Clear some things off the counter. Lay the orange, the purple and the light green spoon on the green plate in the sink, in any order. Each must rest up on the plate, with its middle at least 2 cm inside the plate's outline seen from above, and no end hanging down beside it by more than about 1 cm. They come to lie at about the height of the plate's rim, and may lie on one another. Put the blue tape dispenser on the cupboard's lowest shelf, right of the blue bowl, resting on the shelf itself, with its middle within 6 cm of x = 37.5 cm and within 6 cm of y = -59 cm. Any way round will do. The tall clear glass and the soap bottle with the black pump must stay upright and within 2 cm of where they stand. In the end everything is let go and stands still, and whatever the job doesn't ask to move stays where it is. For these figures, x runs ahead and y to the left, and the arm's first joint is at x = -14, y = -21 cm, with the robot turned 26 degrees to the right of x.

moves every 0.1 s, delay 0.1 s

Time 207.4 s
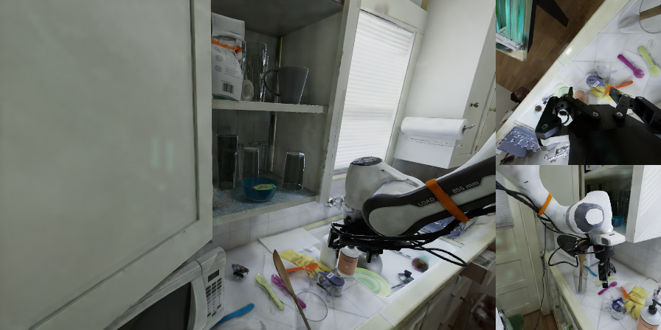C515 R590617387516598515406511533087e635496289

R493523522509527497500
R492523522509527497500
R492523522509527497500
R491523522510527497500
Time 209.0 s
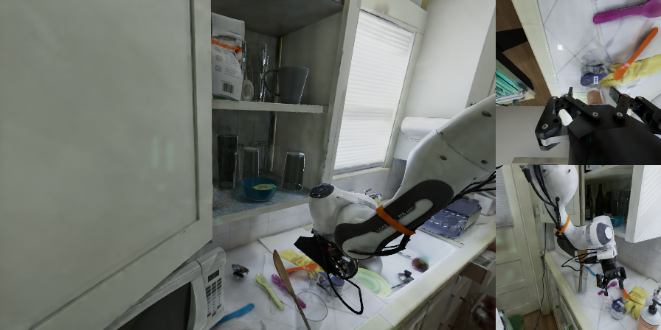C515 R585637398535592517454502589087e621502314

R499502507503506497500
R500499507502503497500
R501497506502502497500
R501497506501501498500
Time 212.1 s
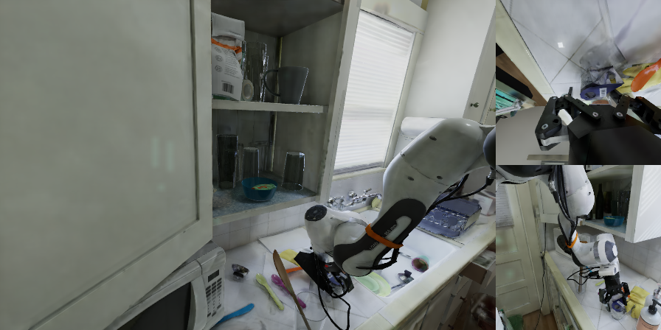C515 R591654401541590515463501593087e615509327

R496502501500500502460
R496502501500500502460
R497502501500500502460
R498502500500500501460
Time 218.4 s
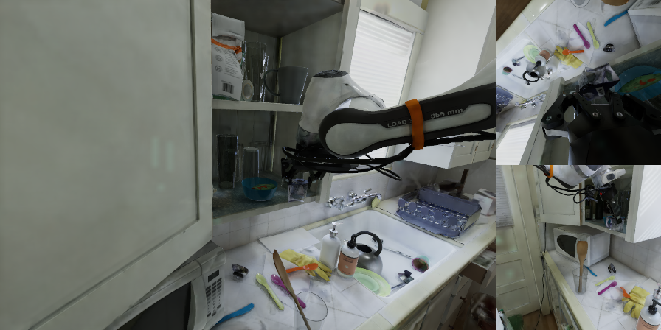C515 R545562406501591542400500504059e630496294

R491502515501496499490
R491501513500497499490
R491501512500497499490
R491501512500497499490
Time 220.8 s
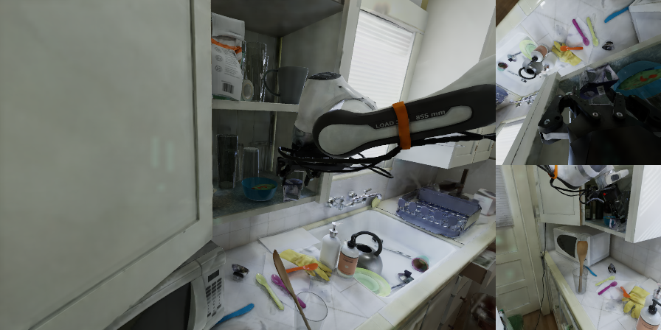C515 R543562410500590543400500500073e627497297

hold
hold
hold
hold
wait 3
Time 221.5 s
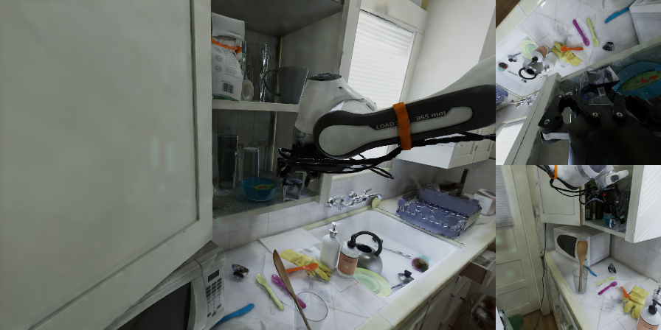C515 R543562410500591542400500500073e628497297

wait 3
R500487494
R500474488
R500466477
R501461467
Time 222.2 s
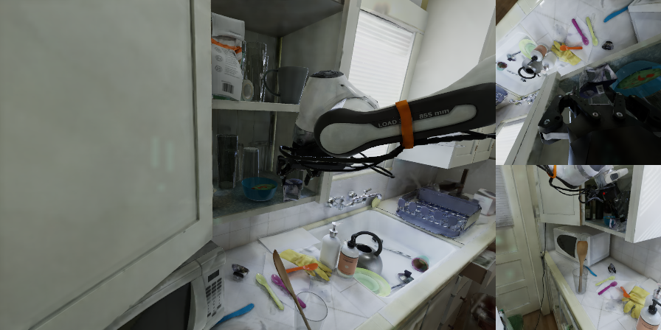C515 R543561410500590543400500500073e628497296

R501470457
R501480452
R501492449
R503501447
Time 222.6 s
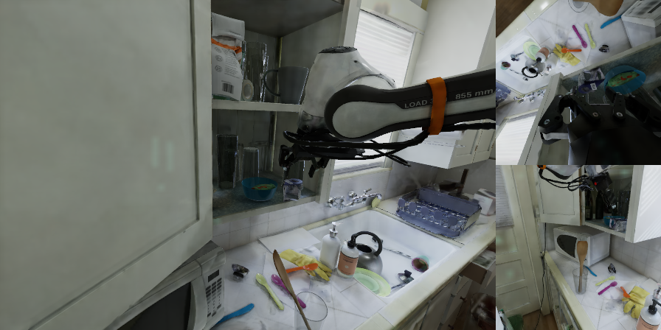C515 R542550399499590544400500499073e632496290

R506510448497501499500
R509515449497500499500
R512523453497499500500
R513529457497498500500
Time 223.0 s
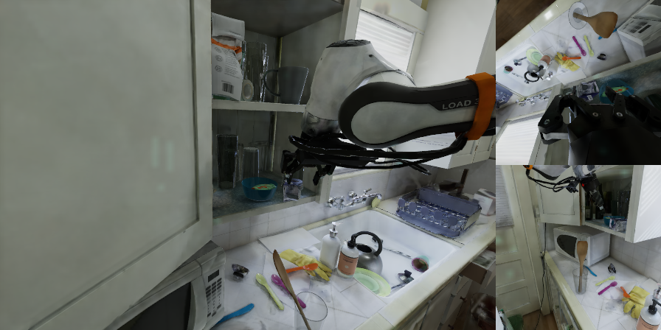C515 R542553385499590543400500498073e637496283

R513535466497497501495
R512540473498496501495
R512543480498495501494
R511545485497495501500
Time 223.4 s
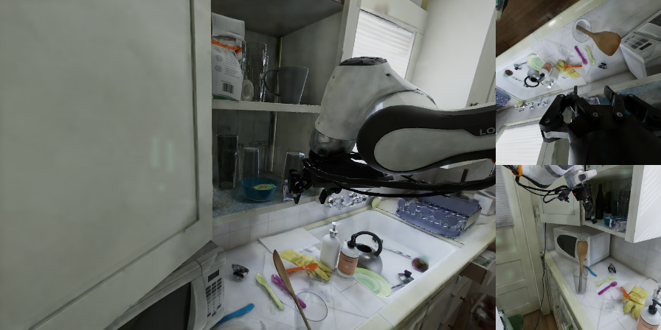C515 R545563376499591541400501494067e642496278

R511545488497494501500
R511544491497493501500
R510543492497492501500
R510542493496491501500
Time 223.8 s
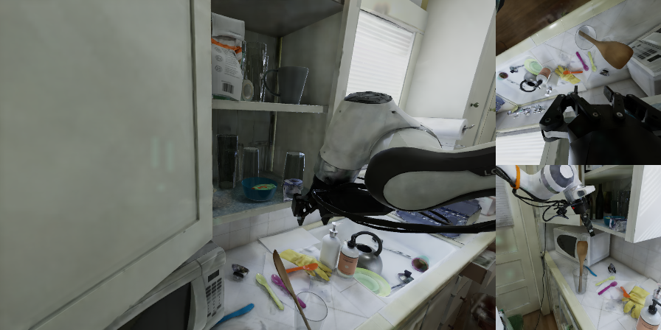C515 R548577374497592539400501490066e644497277

R509542494496491501494
R508542495496490502494
R506543497496490502494
R504545499496489501500
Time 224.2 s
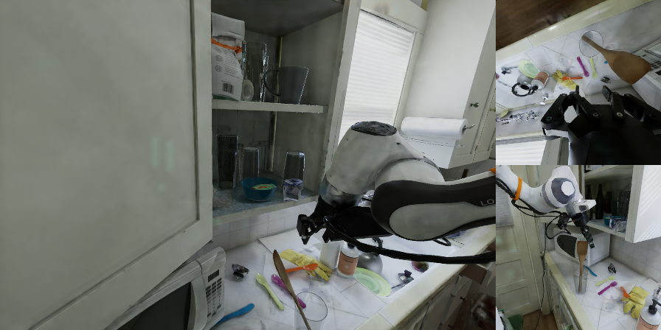C515 R551589373494593537401500484060e645497277

R502546502496489501500
R500546504496488501500
R499547507495488501500
R498547509495487501500
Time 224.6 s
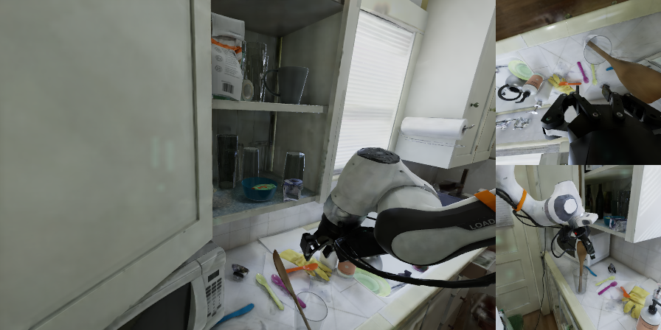C515 R554604373489594533403498474059e643496282

R496546513495486501495
R495546516495485501495
R493546519495485500495
R492545522496484500500
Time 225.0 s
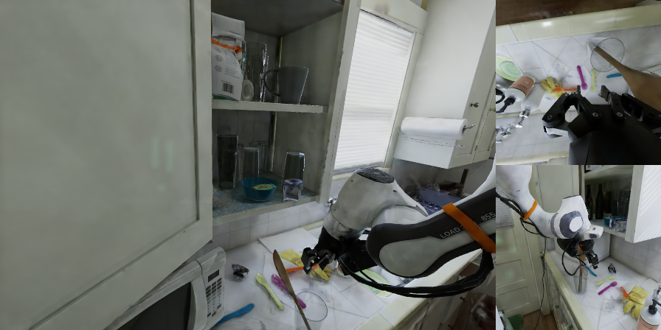C515 R555616376484595528407495464054e638496289

R490544526496483500500
R488542530496482501500
R486538534497482501500
R484533534498484500500
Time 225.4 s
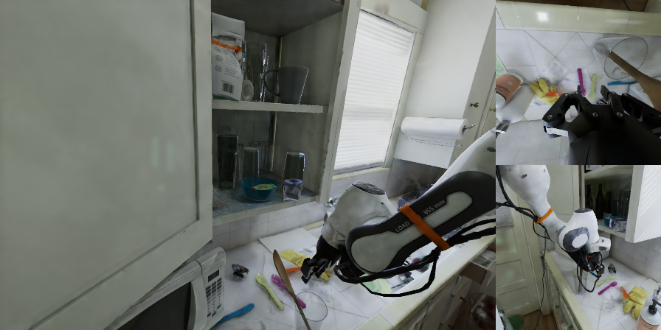C515 R556629381477595519414490450053e628497300

R483528531499485500500
R484519524499489499500
R485515521499491500500
R486512518499492500500
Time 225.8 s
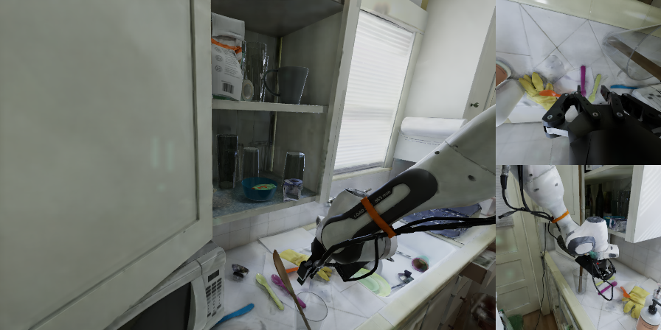C515 R554637388475596515420489441053e619500307

R487510517498492500500
R488510515498492500500
R488509513497492501500
R488509512497493501500
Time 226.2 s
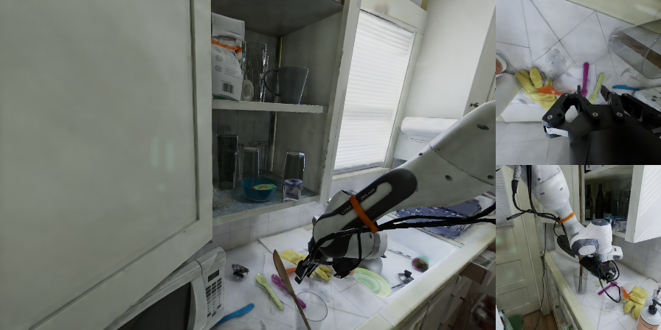C515 R553639391474596515423489437053e615502310

R487509511497493501500
R487508511497494501500
R487506508497495500500
R488504506498496500500
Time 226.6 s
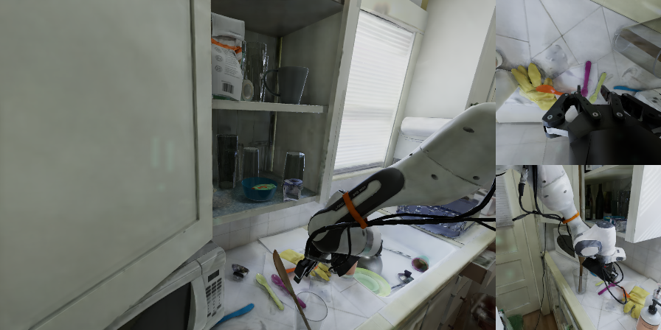C515 R553641394473596512426488434053e613504313

R489503504498496500500
R490502503498496500500
R491502503498496501500
R491502503498497501500
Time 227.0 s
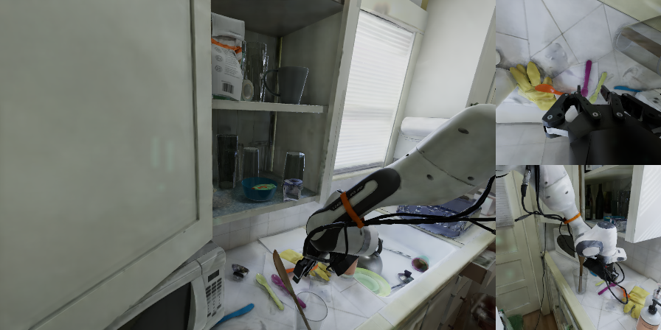C515 R552642394473596512426488433053e613504313

R492502504
R494502503
R497501501
R499501500
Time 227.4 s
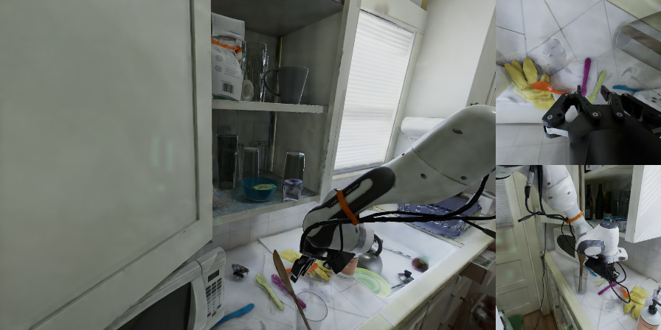C515 R550642395472596510428486432053e612505314

hold
hold
hold
hold
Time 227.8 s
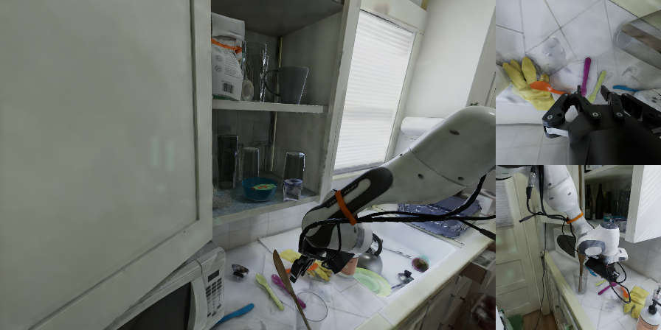C515 R550643395472596509428486432053e611505315

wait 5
R498512500
R496523500
R497524501
R497529504
R495529507
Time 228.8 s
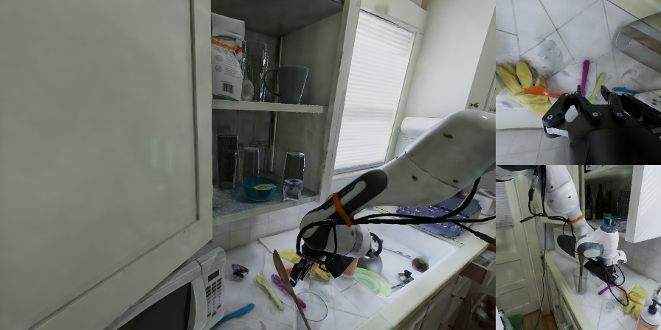C515 R549646394471595508429484432053e610506316

R494528509
R495522509
R495519509
R495516509
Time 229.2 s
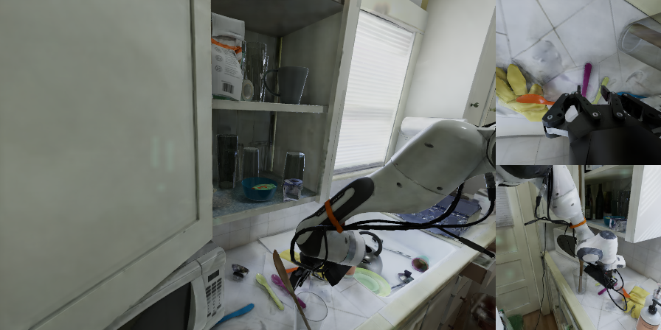C515 R549652393472596508429484432053e606509320

R495515508
R496515508
R496514508
R497514508
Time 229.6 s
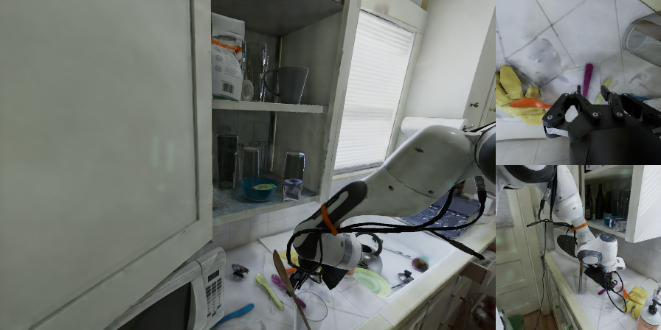C515 R548656394471596508429484432053e604512322

R498514507
R498512507
R499509507
R499506507
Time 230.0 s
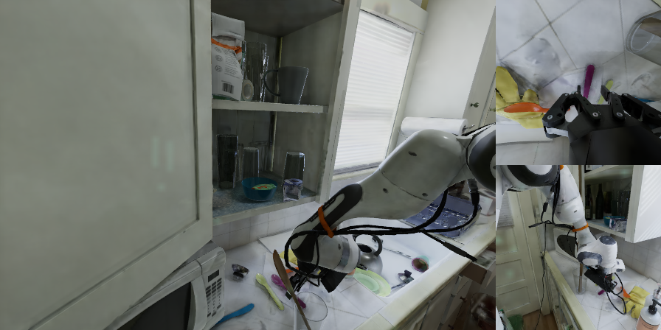C515 R547659394471596508429484432053e603513324

R499505507
R498504507
R499504506502500499460
R499504505502500499460
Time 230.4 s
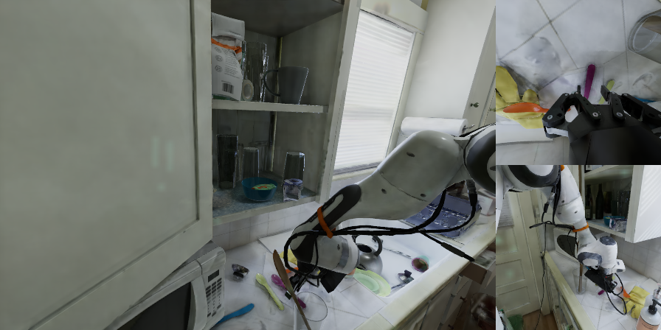C515 R547659394472596508429485432052e603514324

R499504503501500499460
R499502502501500499460
R499501501501500500467
R499499500500500500476
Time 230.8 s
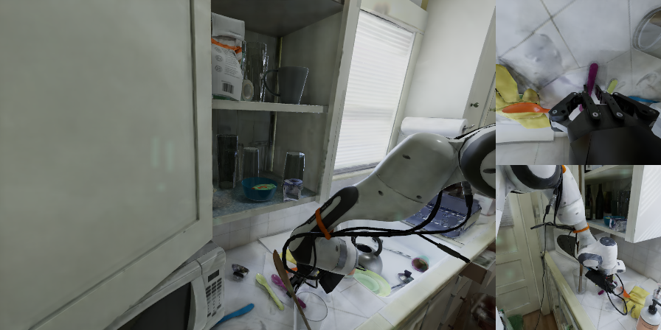C515 R547660396472596509428486432020e602514325

R500499499500499500484
R500499499500500500484
R501499499500500500484
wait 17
R503486499
R505474499
R514457498
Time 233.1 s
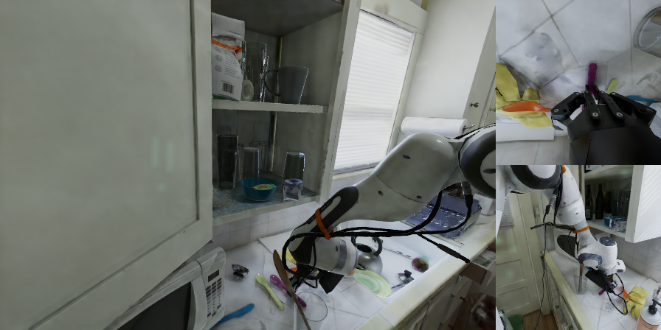C515 R547659396472595510428486431015e603514324

R522446495
R534451491498502499490
R542459487498502499490
R546470485498503499490
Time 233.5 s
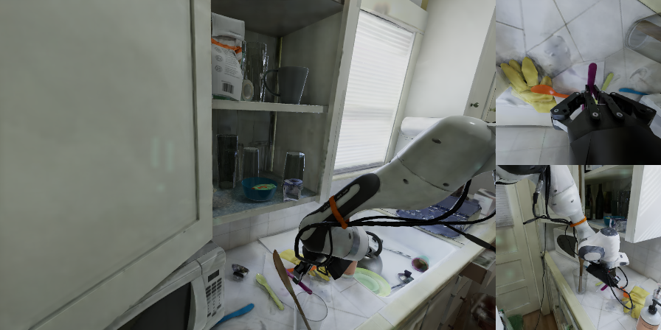C515 R551648398472595512429488431015e608508319

R548479484498503499490
R549483485498503499490
R549484486498503499490
R549483488
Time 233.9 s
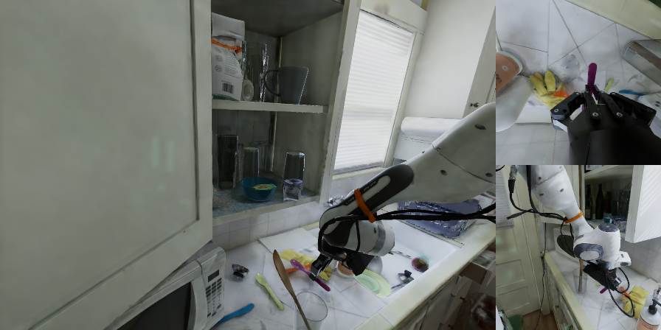C515 R566641394473595513427488433015e619502311

R549482489499502499490
R548482489
R549482489
R549481489500501500490
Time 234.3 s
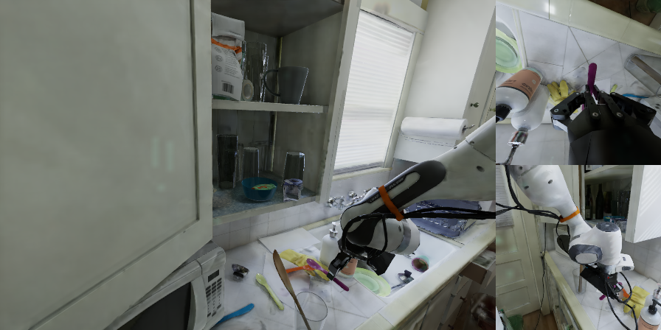C515 R580637392474596514425489435015e628498305

R548481490500501500490
R549481490500501500490
R549481491500501500490
R549481491
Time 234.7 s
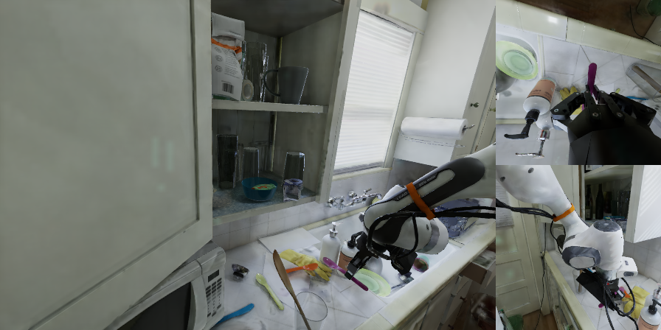C515 R594634390475596515423490437015e636497298

R549480493500501499490
R550480494501501499490
R549480495501502499490
R550481497
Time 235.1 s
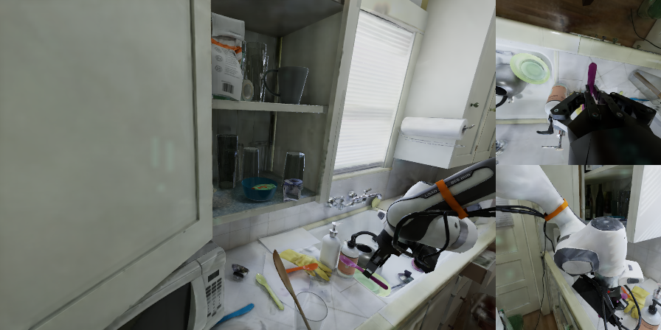C515 R608630388476596516422490438015e644496289

R550481499501502499490
R550481504501502499490
R551481508501502499490
R550482513501503499490
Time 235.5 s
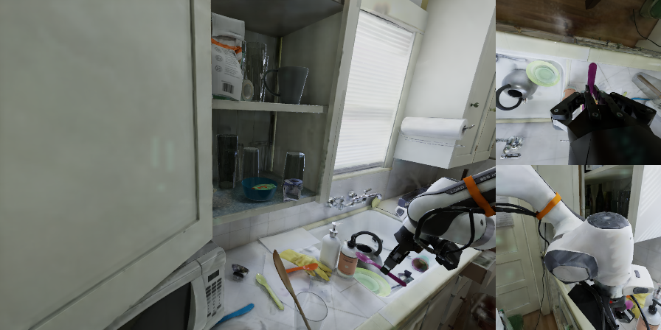C515 R621625388476595518420491441015e648497282

R549482519502503498490
R545482528502503498490
R542483535501503497490
R536485543500504497490
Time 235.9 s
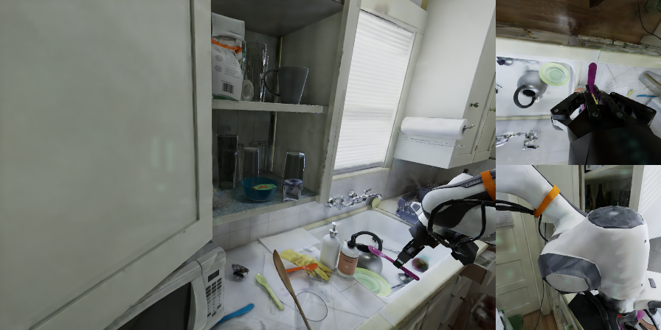C515 R632622390476595521418492443015e650497279

R532489549500504496490
R525494554499504496490
R518498558499504496490
R510503560499504496490
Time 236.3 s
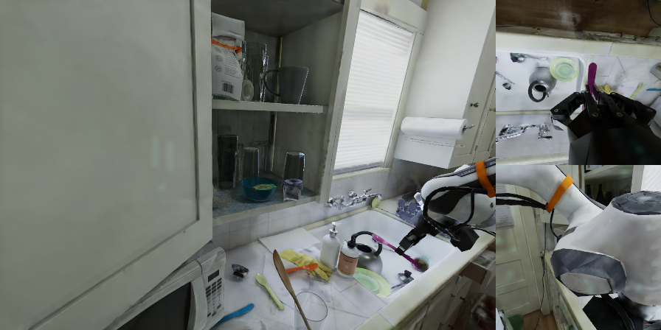C515 R640617402478594526415494448015e649497285

R507506562499504496490
R505515560499503496490
R505523559500503496490
R505534551500502496490
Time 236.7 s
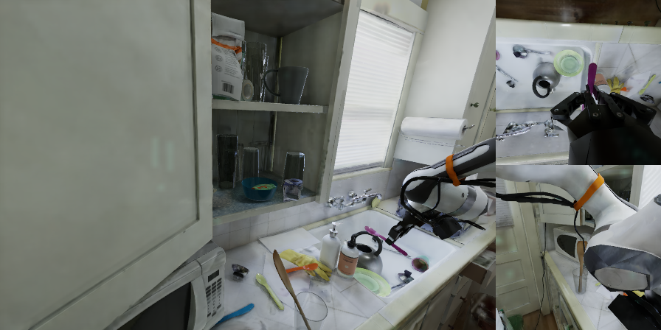C515 R640618415479594527413494451015e643497298

R505542545500502496490
R505549536500501496490
R505552529500501496490
R504553523500500496490
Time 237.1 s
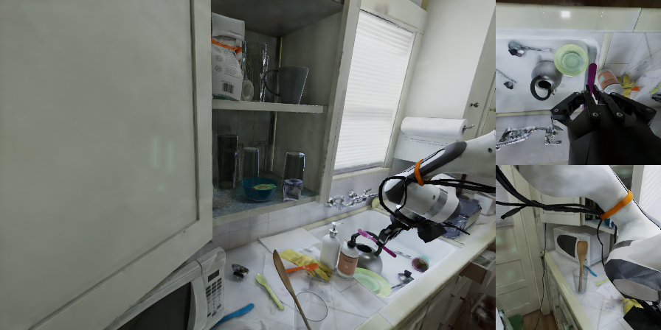C515 R639628423480594527412494453015e635500313

R504553519500500496490
R504553517500500497490
R505553516
R505553515
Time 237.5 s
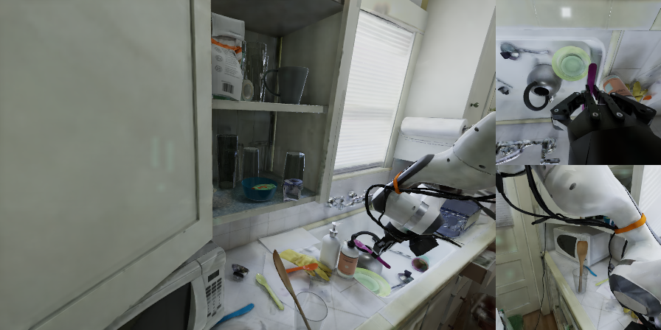C515 R638643424481594527411495454015e629505325

R504554515
R503555515
R502553515
R503542515
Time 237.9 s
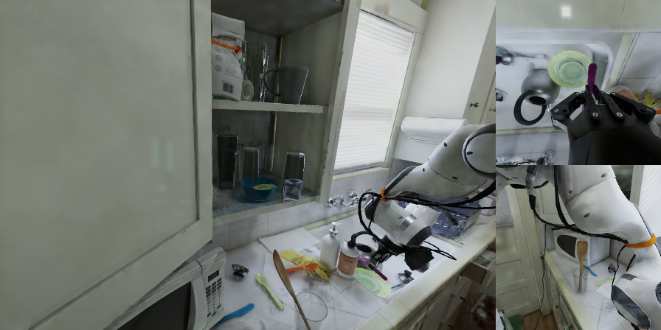C515 R638657424482595527411496454015e626512335

R503537515
R503532515
R502529515
R502527514
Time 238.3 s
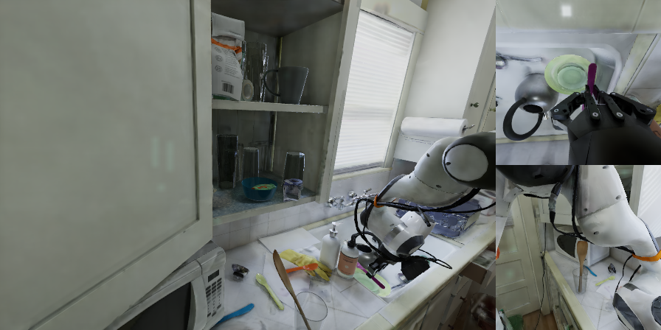C515 R638666424482595526411496454015e625517342

R503524513
R503522513
R503519513
R502518513
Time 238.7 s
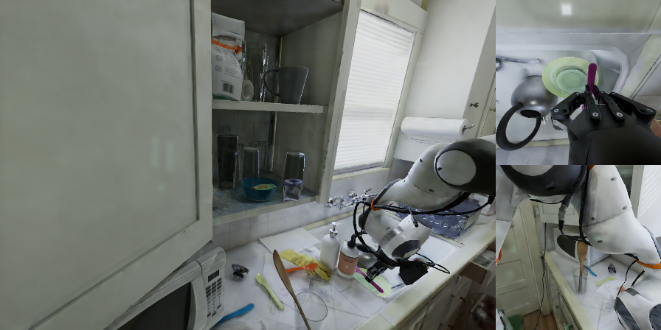C515 R638671425482595526411496454015e625521345

R502518513
R502518512
R502516512
R503513511
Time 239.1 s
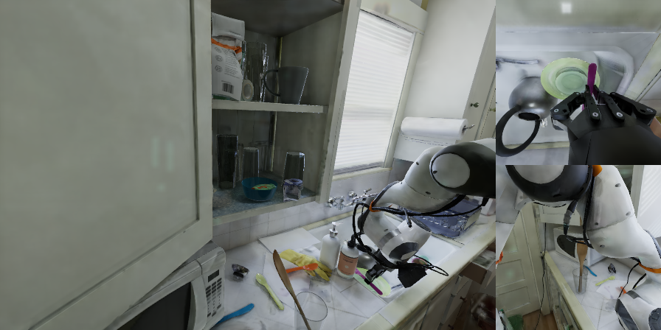C515 R638674425482595526412496454015e625523347

R503510511
R502508511
R502507511
R502507511
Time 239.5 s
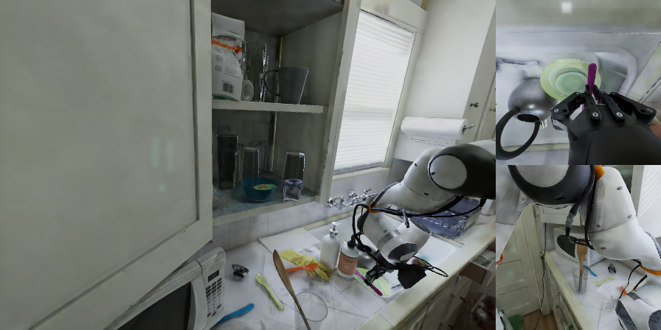C515 R638675425483595526412497454015e625524348

R502507509
R502506506
R501504503
hold
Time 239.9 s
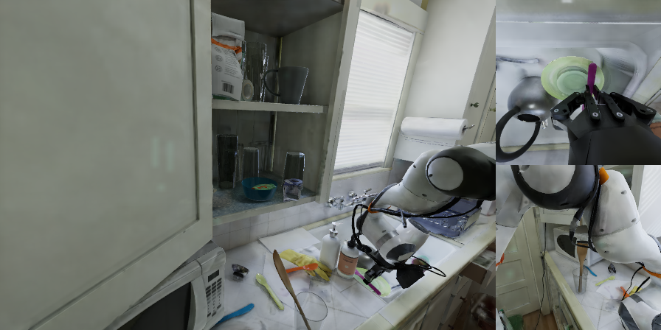C515 R639677427483595527411497454015e626526350

hold
R499498500
R499497499
R499498499
R500498499
R500498499
R499498498
R500498499
R499498498
R499498498500500500514
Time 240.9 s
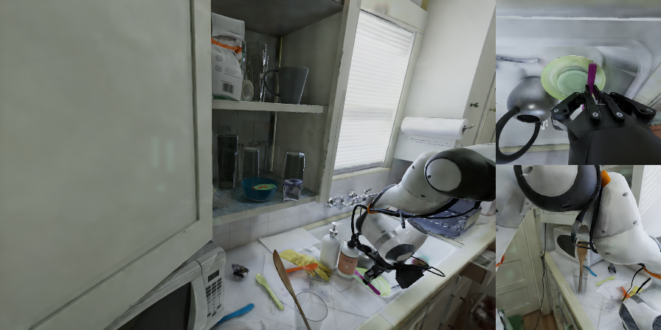C515 R639678428483595527411497454015e626526350

R500498498500500500511
R499498498500500500511
R499498498500500500505
R499498498
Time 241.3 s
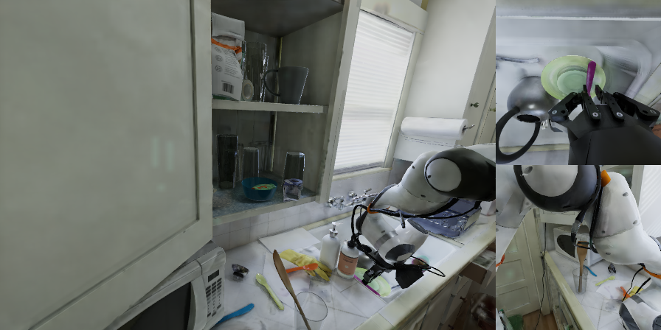C515 R639678428483595527411497454026e626526350

R500499498
R500499498
R500500497
R500500498
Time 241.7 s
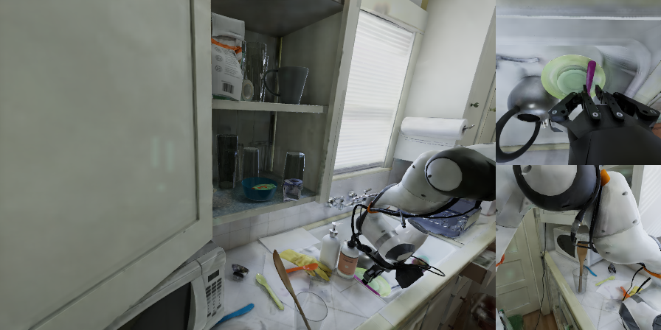C515 R639677428483595527411497454026e626526350

hold
hold
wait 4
R502486498
R503471496
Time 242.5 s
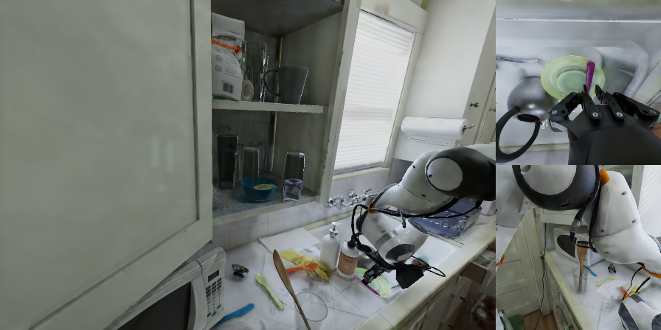C515 R639677428483595527412497454026e626525349

R505450491
R505433486
R496427477499499502500
R486426468498499503500
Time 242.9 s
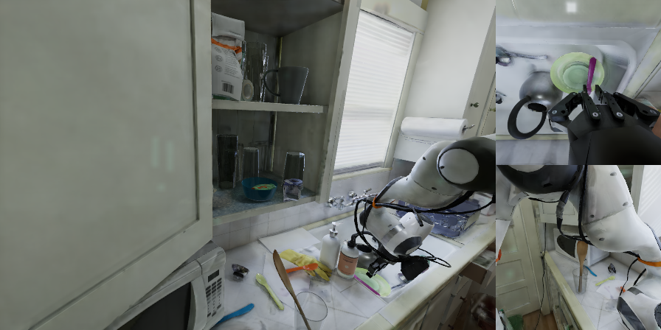C515 R642665428485595529412501453026e626518342

R475442461498498504507
R468457457497498504507
R463475456497497503510
R462486459497497502500
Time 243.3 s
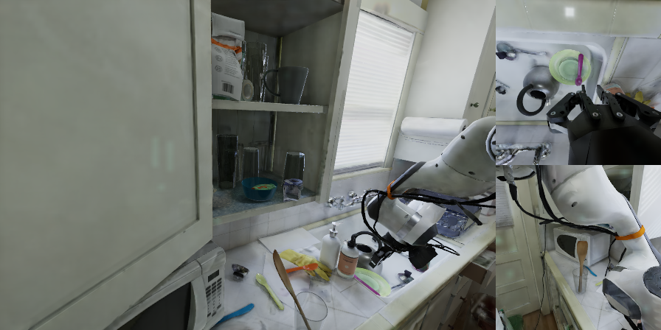C515 R637649421483594529413499451033e628507327

R462492463498496501509
R463495467498496501505
R462496470499496501508
R461496473499496501500
